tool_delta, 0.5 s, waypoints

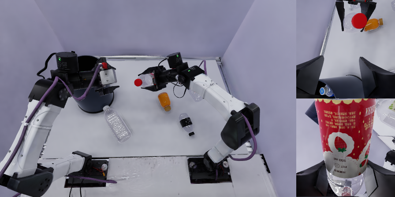R -20 577 449, -77 57 28, 20 64 -75, 52. L -128 482 390, 81 37 45, 21 54 -82, 65. Camera 856, 1 85 52, 100 -1 0

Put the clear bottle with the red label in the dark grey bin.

R484492488505487504459 L534522513488523527501
